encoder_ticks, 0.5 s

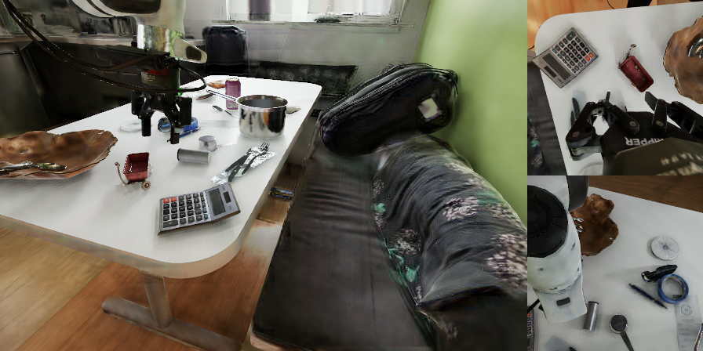R joints 13 26 -11 -120 6 134 -20, 525 12 89, -21 -4 -98, -29 96 3, 78. Camera 265 -509 318, 66 55 -51, 65 -76 3
2190,2341,1927,685,2114,3573,1820,78

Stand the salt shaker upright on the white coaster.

2167,2480,1895,912,2199,3382,2033,78
